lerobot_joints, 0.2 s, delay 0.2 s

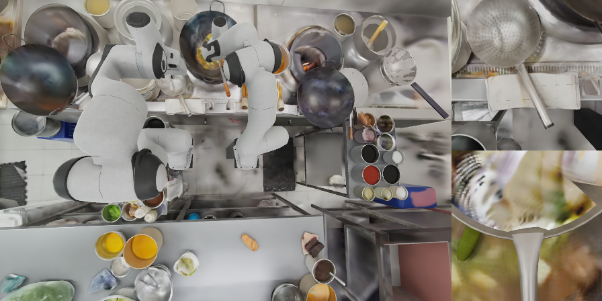R joints 17 46 0 -98 -1 148 52, 643 -25 80, 6 1 -100, 21 -98 0, 11. L joints 0 -38 -1 -159 0 120 45, 326 229 354, -2 1 -100, 0 -100 -1, 34. Camera -89 -3 1053, 7 -8 -99, 0 -100 8
{"right_j1.pos": 17.3, "right_j2.pos": 46.0, "right_j3.pos": 0.4, "right_j4.pos": -98.4, "right_j5.pos": -1.0, "right_j6.pos": 147.9, "right_j7.pos": 51.5, "right_grip.pos": 14, "left_j1.pos": 0.5, "left_j2.pos": -38.1, "left_j3.pos": -0.7, "left_j4.pos": -159.0, "left_j5.pos": 0.2, "left_j6.pos": 119.9, "left_j7.pos": 44.9, "left_grip.pos": 43}

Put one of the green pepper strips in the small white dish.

{"right_j1.pos": 17.0, "right_j2.pos": 39.3, "right_j3.pos": 0.8, "right_j4.pos": -100.6, "right_j5.pos": -0.9, "right_j6.pos": 142.8, "right_j7.pos": 51.0, "right_grip.pos": 0, "left_j1.pos": -1.1, "left_j2.pos": -25.7, "left_j3.pos": -3.2, "left_j4.pos": -152.8, "left_j5.pos": -1.0, "left_j6.pos": 126.5, "left_j7.pos": 41.7, "left_grip.pos": 44}
